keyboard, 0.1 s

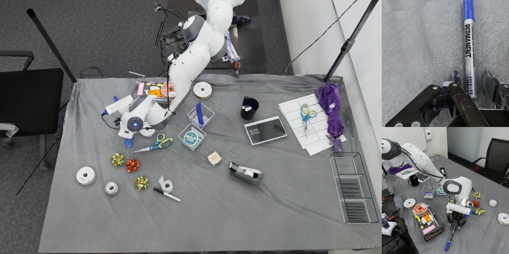R -340 1378 766, -33 77 55, 86 0 51, 36. Camera 1392, 0 89 45, 100 0 0

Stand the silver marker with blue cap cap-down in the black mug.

> x4
